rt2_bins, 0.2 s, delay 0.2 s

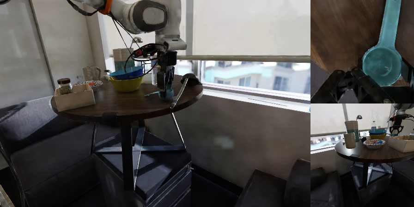R 597 -268 28, -1 8 -100, 98 22 0, 60. Camera 55 -615 228, 75 56 -35, 58 -81 -6

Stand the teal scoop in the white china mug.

0 121 141 151 123 128 133 196
